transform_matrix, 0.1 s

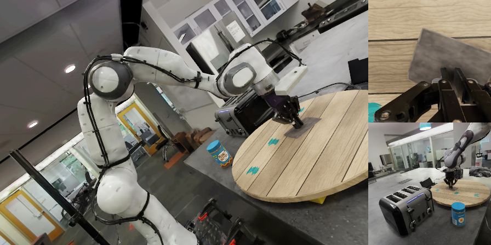R 592 -149 71, 3 -6 -100, -100 -6 -2, 15. Camera 112 -680 432, 27 95 -15, 72 -30 -62
matrix: 0.054 -0.998 0.027 0.592 -0.997 -0.055 -0.055 -0.149 0.057 -0.024 -0.998 0.071; gripper: 0.015

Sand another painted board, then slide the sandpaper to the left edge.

matrix: 0.091 -0.996 -0.009 0.559 -0.994 -0.091 -0.063 -0.160 0.062 0.014 -0.998 0.068; gripper: 0.014
